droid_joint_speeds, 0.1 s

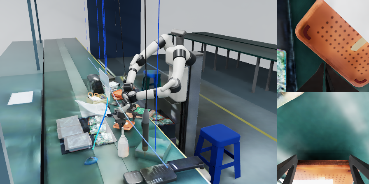R joints -57 -2 -85 -57 -103 -50 -10, 424 68 28, 12 13 -98, -77 63 -1, 80. L joints -32 33 -43 -84 -32 30 -67, 517 181 32, 8 -7 -99, -100 -4 -7, 3. Camera 917 1635 848, -32 -88 -34, -94 34 0

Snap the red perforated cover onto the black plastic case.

[-0.03, 0.00, 0.01, -0.01, 0.02, -0.04, 0.01, 0.11, -0.02, 0.01, -0.02, -0.02, 0.00, 0.00, -0.01, 0.96]
